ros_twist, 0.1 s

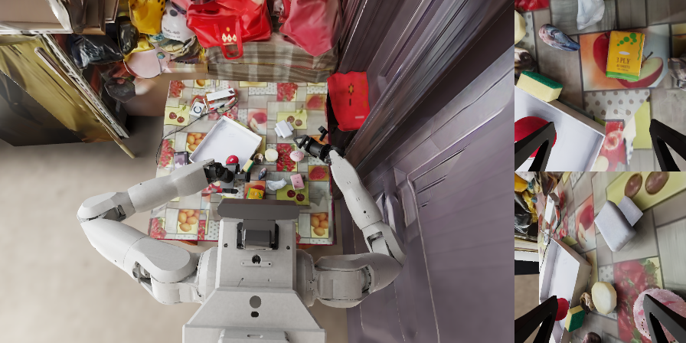R 602 -196 129, 55 61 -58, -8 -65 -76, 79. L 405 98 121, 6 -39 -92, -99 8 -10, 88. Camera 21 -1 1416, 32 1 -95, 2 -100 0

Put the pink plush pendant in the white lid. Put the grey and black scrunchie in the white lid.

right_twist: {linear: {x: -0.083, y: -0.004, z: 0.000}, angular: {x: -0.62, y: -0.12, z: 0.11}}
right_gripper: {position: 0.085}
left_twist: {linear: {x: -0.122, y: -0.045, z: 0.001}, angular: {x: -0.09, y: 0.07, z: 0.25}}
left_gripper: {position: 0.090}
